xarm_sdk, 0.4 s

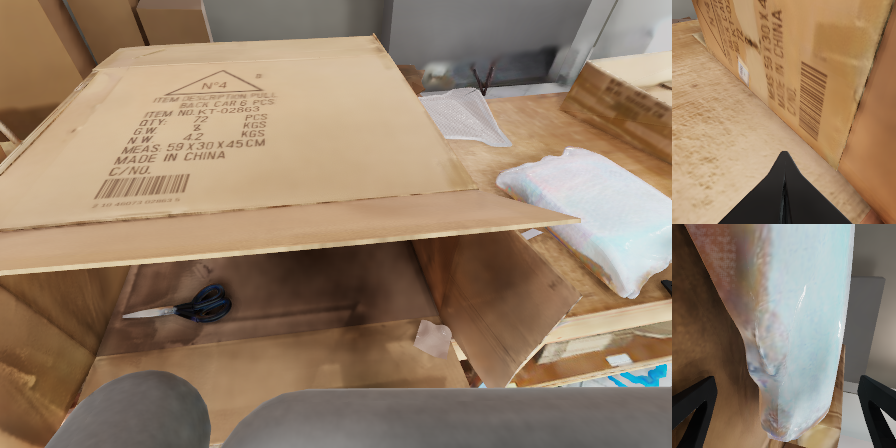R 434 -563 53, 94 19 -30, 29 5 96, 89. L 267 552 110, 83 -49 -26, -50 -86 1, 0. Base. Camera 64 59 541, 70 1 -71, 0 -100 -1
right.set_servo_cartesian([433.7, -562.8, 53.0, 107.2, -0.4, 101.2])
right.set_gripper_position(841)
left.set_servo_cartesian([266.5, 551.6, 109.6, 177.6, -75.1, -28.0])
left.set_gripper_position(0)
base.move(0.0, 0.0, 0.0)

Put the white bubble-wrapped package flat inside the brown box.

right.set_servo_cartesian([456.5, -563.3, 57.5, 106.9, 0.3, 100.8])
right.set_gripper_position(849)
left.set_servo_cartesian([266.5, 551.6, 109.6, 177.4, -75.1, -28.0])
